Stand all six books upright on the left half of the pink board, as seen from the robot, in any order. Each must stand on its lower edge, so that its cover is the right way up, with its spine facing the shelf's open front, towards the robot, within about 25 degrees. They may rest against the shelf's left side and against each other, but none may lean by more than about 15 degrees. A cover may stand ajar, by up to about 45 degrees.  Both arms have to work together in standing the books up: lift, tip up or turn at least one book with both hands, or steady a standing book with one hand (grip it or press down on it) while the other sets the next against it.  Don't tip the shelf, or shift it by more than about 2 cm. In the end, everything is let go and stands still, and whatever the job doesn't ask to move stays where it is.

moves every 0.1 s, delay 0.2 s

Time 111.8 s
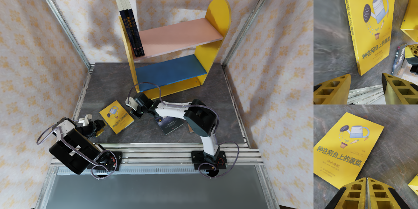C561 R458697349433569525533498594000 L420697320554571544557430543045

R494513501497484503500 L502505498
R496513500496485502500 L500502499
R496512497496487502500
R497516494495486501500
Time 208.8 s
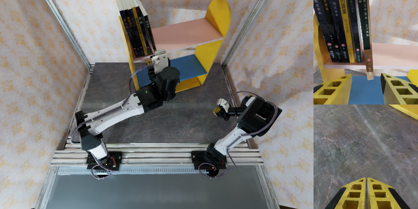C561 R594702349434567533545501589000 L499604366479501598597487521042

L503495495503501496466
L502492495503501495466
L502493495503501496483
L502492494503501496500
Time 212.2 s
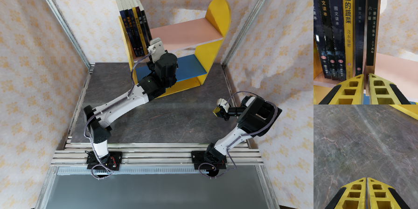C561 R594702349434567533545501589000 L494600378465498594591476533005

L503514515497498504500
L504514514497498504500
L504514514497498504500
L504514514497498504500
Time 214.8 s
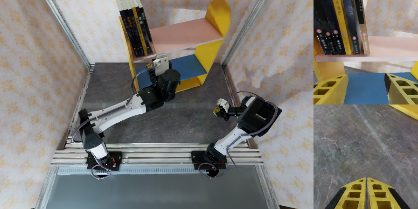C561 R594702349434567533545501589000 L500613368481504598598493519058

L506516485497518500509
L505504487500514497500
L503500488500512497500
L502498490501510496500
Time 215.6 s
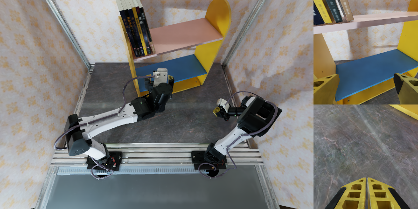C561 R594702349434567533545501589000 L503627362506514599600502494080

L498493494503507496500
L496495494503507496500
L497491494503505496500
L496488495503504495500
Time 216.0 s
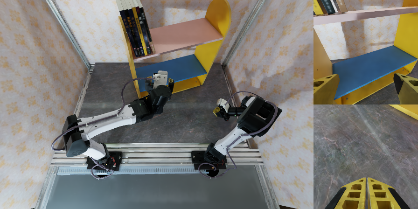C561 R594702349434567533545501589000 L504631361511516598599503488080

L495485496504502495500
L494485496504502495500
L493484496504501495500
L493485496504501495500
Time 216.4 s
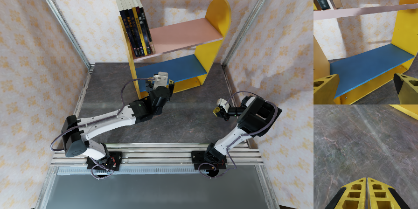C561 R594702349434567533545501589000 L505632361514517598599503485080

L494485497504501495500
L497490499503501497500
L499497500
L501502501
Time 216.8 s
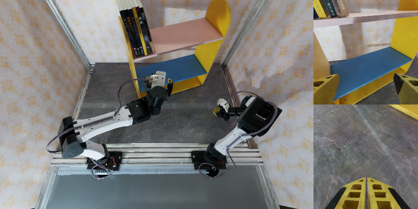C561 R594702349434567533545501589000 L503628360515514598599500485080

L501504500
L501502500
L501502500
L501502500
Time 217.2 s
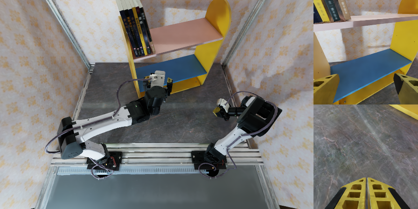C561 R594702349434567533545501589000 L502627360515512598599499485080

L501502500
L501502500
L501502500
L501502500
L501502500
L501502500
L500502500
L500502500
L501502500
L500502500
L501502500
hold
R500500500500500500540
R500500500500500500540
R500500500500500500540
R500500501500500500540 L500502500
R500500501500500500533
R500500500500500500514
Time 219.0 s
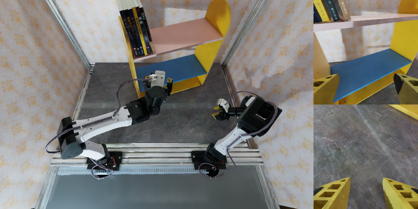C561 R594702349434567533545501589055 L502627360515512598599499485080

hold
hold
hold
hold
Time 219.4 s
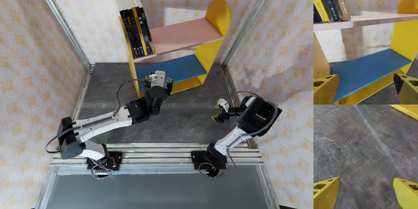C561 R594702349434567533545501589078 L502627360515512598599499485080

hold
hold
hold
hold
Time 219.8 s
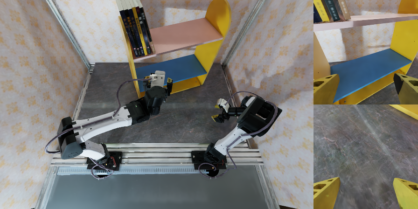C561 R594702349434567533545501589078 L502627360515512598599499485080

hold
hold
hold
hold
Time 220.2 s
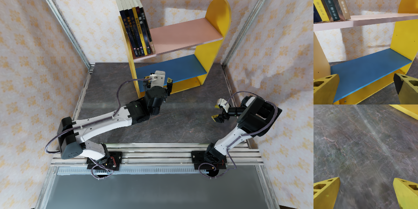C561 R594702349434567533545501589079 L502627360515512598599500485080

hold
hold
hold
hold
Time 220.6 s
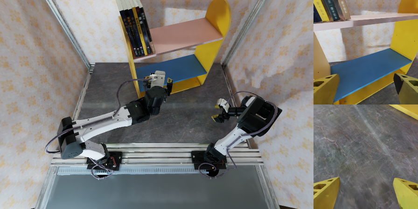C561 R594702349434567533545501589079 L502628360515513598599500485080

done
